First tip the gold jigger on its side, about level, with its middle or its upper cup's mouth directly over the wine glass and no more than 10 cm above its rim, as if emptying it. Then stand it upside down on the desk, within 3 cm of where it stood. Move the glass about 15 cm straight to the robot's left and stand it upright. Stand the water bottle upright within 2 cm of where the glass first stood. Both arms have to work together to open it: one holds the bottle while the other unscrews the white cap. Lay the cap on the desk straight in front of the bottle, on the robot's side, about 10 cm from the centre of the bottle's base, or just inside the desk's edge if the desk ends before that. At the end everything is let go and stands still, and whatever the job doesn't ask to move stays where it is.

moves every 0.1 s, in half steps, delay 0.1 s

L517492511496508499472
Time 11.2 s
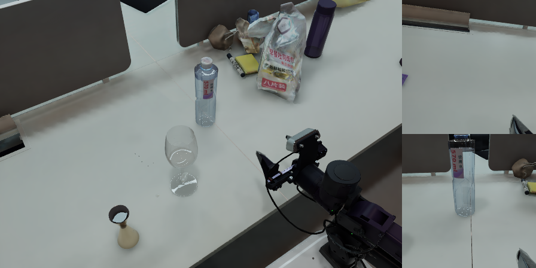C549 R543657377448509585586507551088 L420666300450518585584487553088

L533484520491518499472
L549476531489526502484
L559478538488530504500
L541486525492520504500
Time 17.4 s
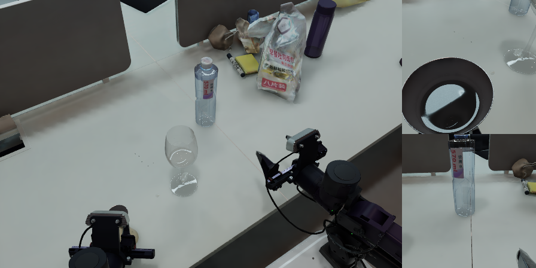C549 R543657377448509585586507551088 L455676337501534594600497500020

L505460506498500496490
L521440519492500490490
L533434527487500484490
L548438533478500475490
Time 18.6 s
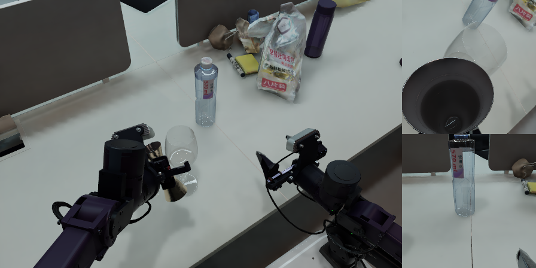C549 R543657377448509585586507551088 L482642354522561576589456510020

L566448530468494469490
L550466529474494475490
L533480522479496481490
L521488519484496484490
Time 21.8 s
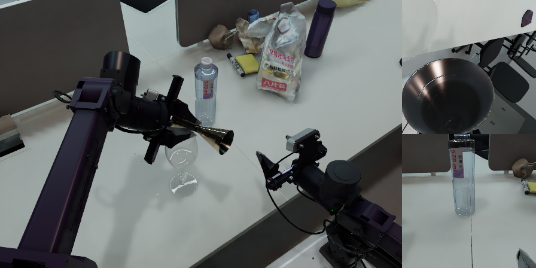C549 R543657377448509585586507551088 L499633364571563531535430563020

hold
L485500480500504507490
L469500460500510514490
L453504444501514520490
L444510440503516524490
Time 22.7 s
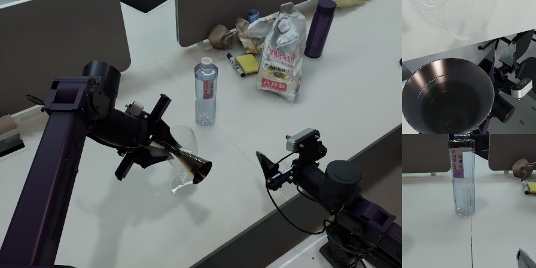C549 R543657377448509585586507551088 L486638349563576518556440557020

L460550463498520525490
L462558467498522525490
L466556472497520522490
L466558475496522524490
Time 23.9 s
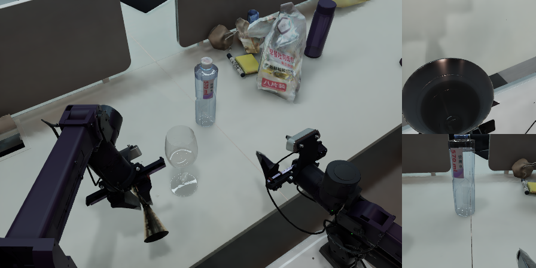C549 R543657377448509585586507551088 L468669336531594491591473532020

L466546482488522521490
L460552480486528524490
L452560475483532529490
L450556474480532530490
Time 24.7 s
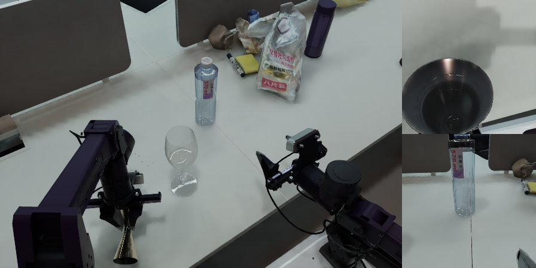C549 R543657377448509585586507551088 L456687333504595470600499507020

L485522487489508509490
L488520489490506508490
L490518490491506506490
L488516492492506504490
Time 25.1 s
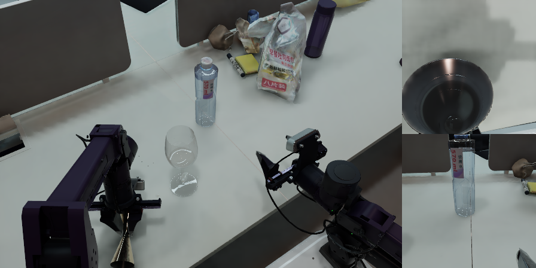C549 R543657377448509585586507551088 L456691332501594466600500505020

L488514492494506505490
L488514492493506507490
L487512491493504507490
L487510491494504505490
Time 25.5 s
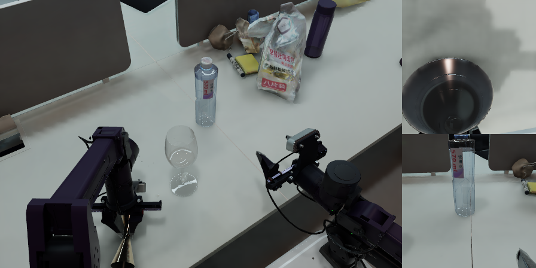C549 R543657377448509585586507551088 L455693332501594465600500504020

L490508490496504507490
L490508490496504507490
L488508492496504507490
L487508491496504507490
L487508491496504507490
L490508490496504507490
L491508492495504504490
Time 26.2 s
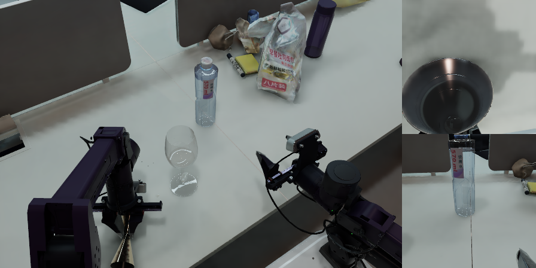C549 R543657377448509585586507551088 L455693332500593464600501503020

L493508493495504504490
L493508493495504504490
L498500496499502502515
L500494500500500500515
L500496500507500500512
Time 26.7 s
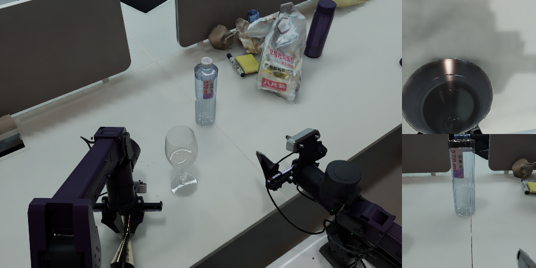C549 R543657377448509585586507551088 L455693332500594465600501503032

L499496497516500501500
L498494499528500502500
L497492505536500500500
L496494509539500503500
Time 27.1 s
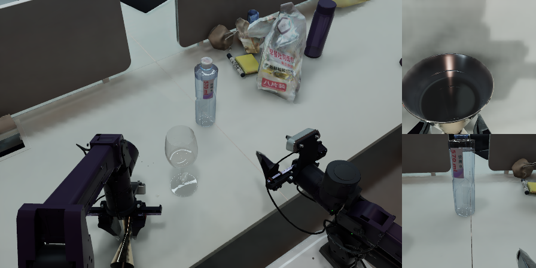C549 R543657377448509585586507551088 L455693332500598479600500503033

L498496511542500502500
L496496509542500502500
L495496511542500502500
L495496514544500503500
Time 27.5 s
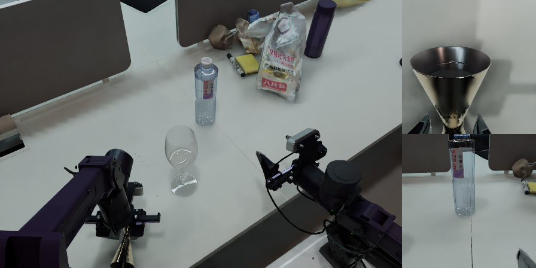C549 R543657377448509585586507551088 L455693332501600504600499504033

L495494514544500503500
L495492514544500503500
L495492514544500503500
L495492514543500505500
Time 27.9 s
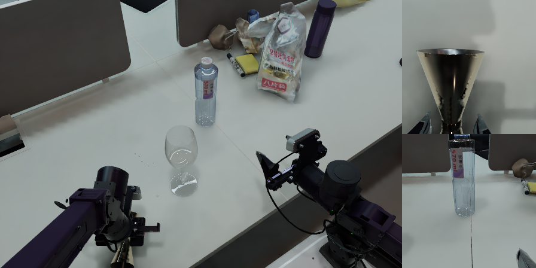C549 R543657377448509585586507551088 L456693333501596530600498503033

L495492514544500503500
L494490515545500504500
L494488515545500504500
L496486517541498504500
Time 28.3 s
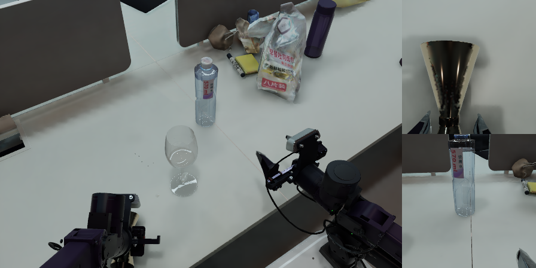C549 R543657377448509585586507551088 L456693334501585553600498502033

L496486517537498503500
L495488514525498502500
L495488511512498503500
L494490508505498503500
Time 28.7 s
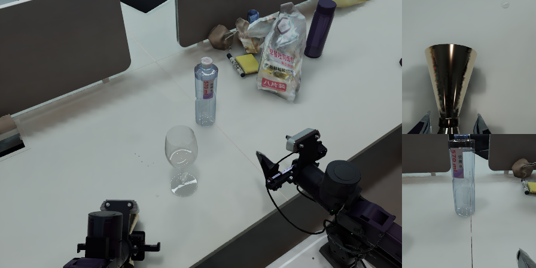C549 R543657377448509585586507551088 L456692335501576564600497502033

L494494505
L494492505
L494492505
L495494504
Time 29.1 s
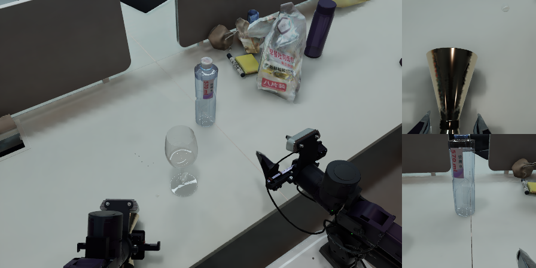C549 R543657377448509585586507551088 L456691335500576565600498502033

L498498503
hold
hold
hold
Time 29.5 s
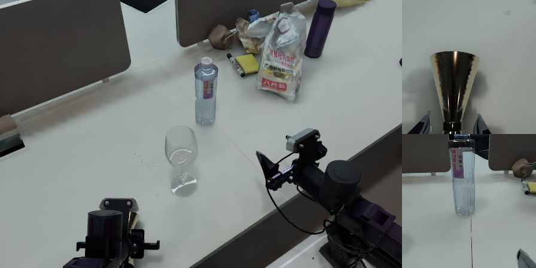C549 R543657377448509585586507551088 L456691336499576565600499503033

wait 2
R500500500500500500462 L500500500500500500467
R500500500500500500462 L500500500500500500467
R500500500500500500476 L500500500500500500481
R500500500500500500494 L500500500500500500482
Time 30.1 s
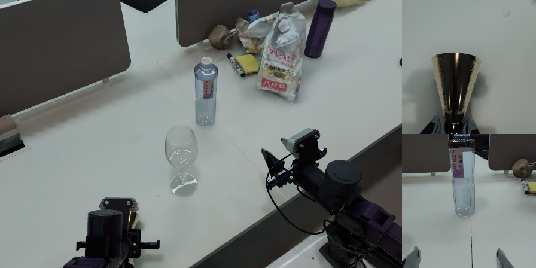C549 R543657377448509585586507551051 L456691336499576565600499503018

L500500500500500500482
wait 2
L499482497503498495490
L498464496506496492490
L499446494513492485490
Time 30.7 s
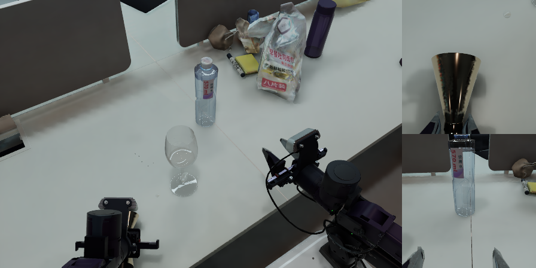C549 R543657377448509585586507551050 L455688336499574567600498504018

L500438493515488478490
L500442490514486476490
L499452487511486476490
L501474491505460450490
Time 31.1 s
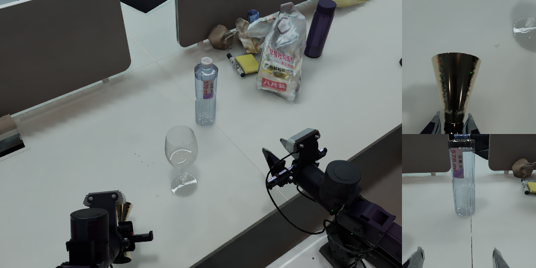C549 R543657377448509585586507551050 L454676335502566575598485511018

L502496494497436423490
R486496500499492497500 L502504497492422408490
R471492500496482495500 L503500499492418405490
R452480499497470493500 L503500499493416403490
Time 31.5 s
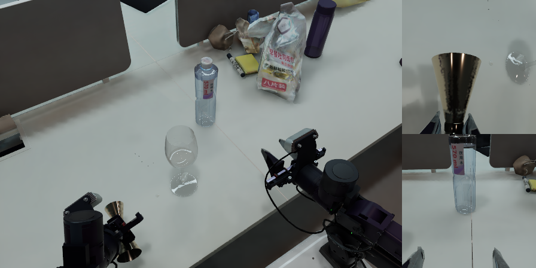C549 R541659377445513583584506554050 L454676333502568574565443550018

R443472498499464494500 L501500498493416403490
R437480496501460496500 L501500498493416403490
R436486495501458496500 L501500498493416403490
R437498493502456497500 L503500499493414403490
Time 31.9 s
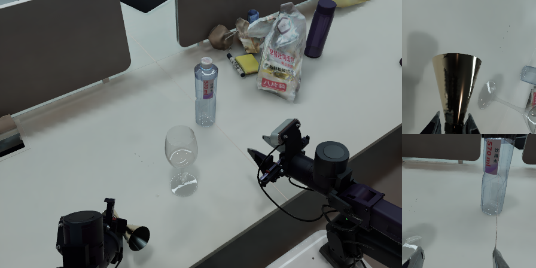C549 R531658377429520567569504572050 L455677332503570571491429570018

R441502491504456501500 L503500499493414403490
R444512486506456502500 L501500498493416403490
R446514483508456506500 L500500500493416403490
R450518481508456506500 L500498500493414403490
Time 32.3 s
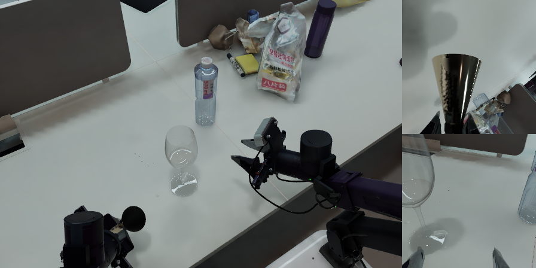C549 R520663376414523545547505588050 L457677332506571570423458548018

R453518480510456507500 L501498498495416405490
R470506484508470506500 L501500498497446437490
R476504486508474506500 L501512496498476467490
R475514488507474504500 L499522494501492484490
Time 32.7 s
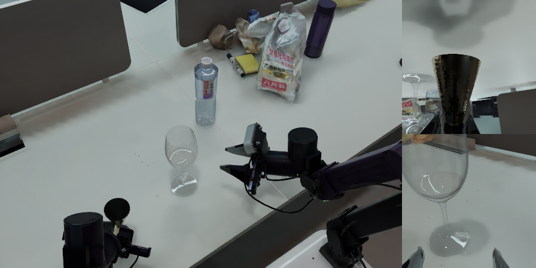C549 R513667373406520527528504596050 L458677332508570571401496516018

R476518486505474503500 L501526496501498488490
R483506489505482503500 L502516497501500491490
R485502490505486503500 L503514499503500492490
R488506489503488502500 L503516499503500492490
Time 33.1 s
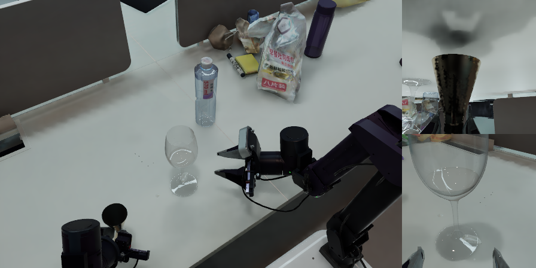C549 R509671372403519516517503599050 L458681331510570571401500515018

R488506489502488504500 L502516497502500494490
R490506490502488504500 L501514498502500494490
R490504490503488502500 L503514499502500494490
R490504490502488501500 L504516498502500494490
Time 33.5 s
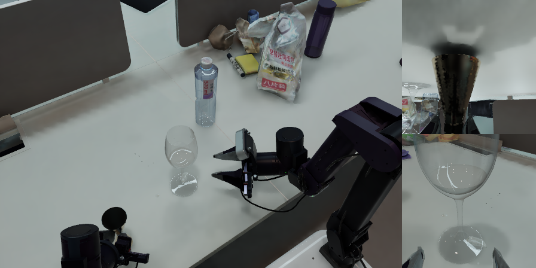C549 R507673371402518511511502599050 L458684331511569571401502514018

R492506490502490501500 L504512498502500494490
R496504492502492501500 L503506499
R499498494 L503504499
R499498494 L502504497
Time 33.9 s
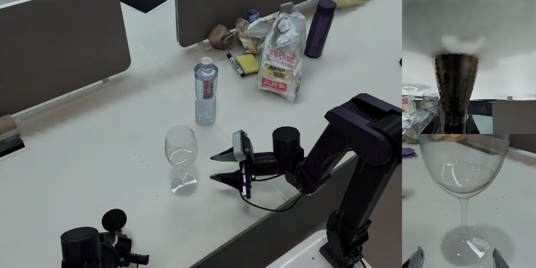C549 R506673371402517507507501600050 L458685331512568572401503514018

R500500493 L502504497
R500500493 L503504495
R501500496 L502504497
L503504495
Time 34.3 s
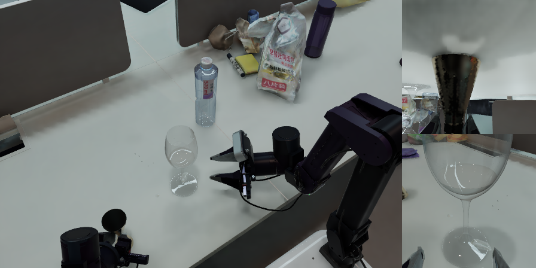C549 R506673370402517506506501600050 L458685331512568572401503514018

L503504495
L502504497
L502504497
L502504497
L502504497
L501504498
L501504498
L501504498
L501504498
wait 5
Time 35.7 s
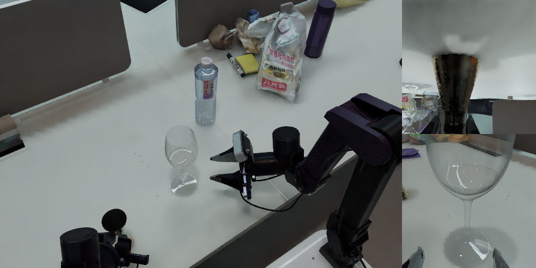C549 R506673370402517506506501600050 L458685331513567573401504514018

hold
R500500500498500499485 L501502498498500499532
R500500500500500500485 L499502497498500499532
R500500500500500500492 L498498499500500500525
L496486509506498502506
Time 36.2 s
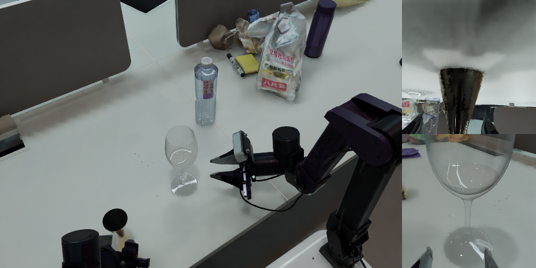C549 R506673370402517506506501600036 L459688329515570570401506515048

L496486509508498503500
L496486509506498502500
L496492507
R484502502499500502500 L496488485503502502500
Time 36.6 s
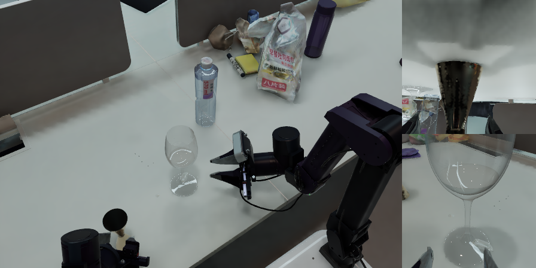C549 R506673370402517506506501600036 L458686330514569571401505514049

R469506503 L494480467507504504500
R453510509499502504500 L494478448508508510500
R443510512500504507500 L496480442507512514500
R463504511501506506500 L497490462505510511500
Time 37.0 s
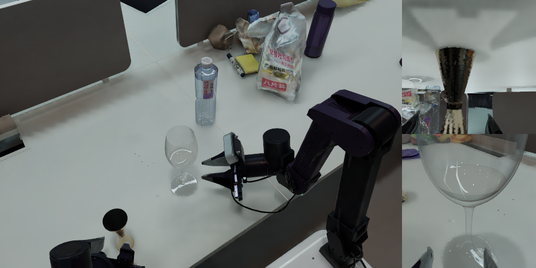C549 R498676370401515504504502600036 L456680323512563576401499517049

R468500512501506506500 L500494471505512511500
R465504512499504504500 L499490473507514514500
R464506510 L501486474509514516500
R474504509499504504500 L502492479505512511500
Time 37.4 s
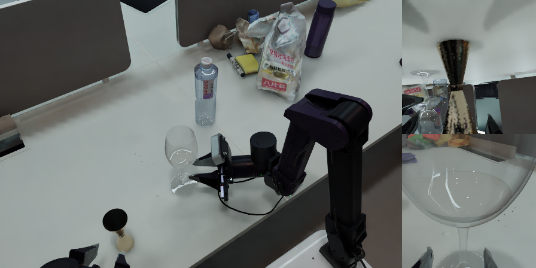C549 R491677371401513504505502600036 L455677319512559580403490523049

R480504508 L502498482503510509500
R483502508 L501500484503508507500
R483500508 L502498487503508507500
R483502508501504503500 L502498487503508507500
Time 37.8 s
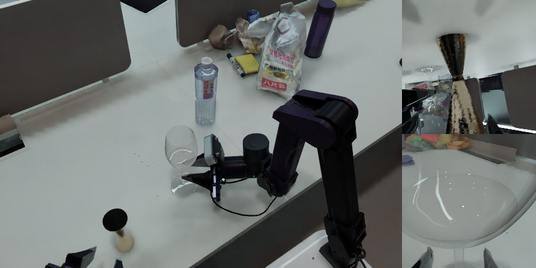C549 R488678372401511505505502600036 L455675316513557581405484526049

R486504507 L502500487503508507500
R486502507 L502500487501506506500
R488500507 L502502489499506504500
R494500505 L503504495
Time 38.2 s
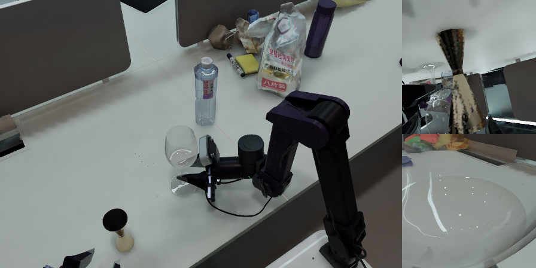C549 R485678372401510505505501600036 L455674314513555583406480528049

R498500506 L502506497
R501500506 L504504498
R501500506 L504504498
R499500504 L503504499
hold
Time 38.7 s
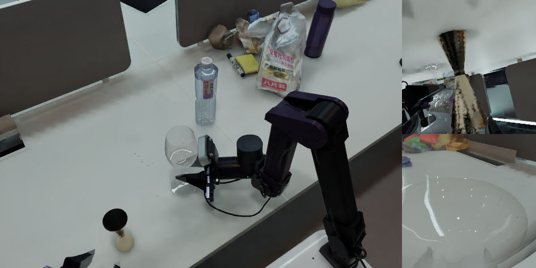C549 R485678372401510506506502600036 L455674314514556582407480529049

hold
hold
hold
R500500500499500502463 L500500500506524541500
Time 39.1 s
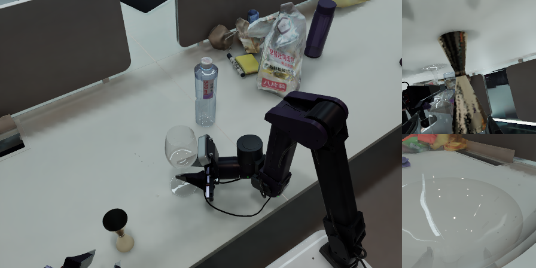C549 R485678372401510506506502600036 L455674314514556582407480530049

R500500500499500502463 L500500500512548578500
R493486496500500500478 L500500500515560602500
R484474492500500500490 L500500500516564608500
R466466479502498501490 L498500499517566611500
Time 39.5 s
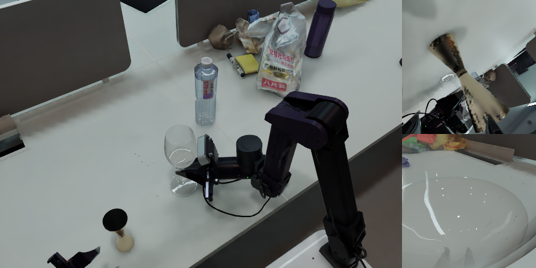C549 R484678372401512507507503600010 L454675314512556582446434552049

R451462469502498504490 L496500499517566611500
R441472462 L497500501515560602500
R438480463 L499498502515556595500
R449484472 L499496502512544576500
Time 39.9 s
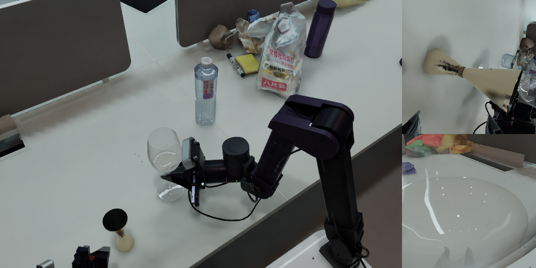C549 R473674364401511505505502600010 L452675314510554583517417552049

R449490472 L496496502513542574500
R444492469 L496496502512544578500
R447490471 L496496502512540571500
R455496474 L496496502511540570500
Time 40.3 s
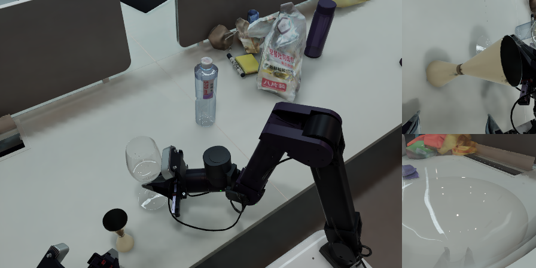C549 R463674357401512505505502600010 L452674315510553584564432535049

R462500481 L496496502511538566500
R467502488501504506490 L496496502510534560500
R473494489501502506490 L496496502510528550500
R485486494502500508490 L496494502506516531500
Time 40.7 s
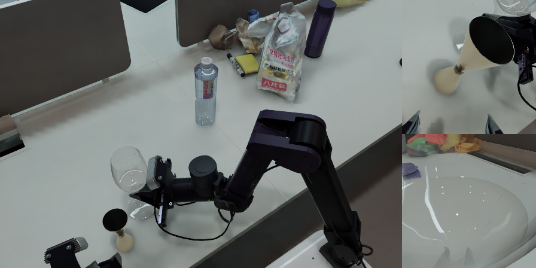C549 R457678354401513506506503600010 L452673315511552585590459514049

R487488498502500508490 L496496502506516531500
R488494497503500507490 L496496502506518533500
R488494497503500507490 L496496502507520536500
R489494495503500507490 L496494502507520536500
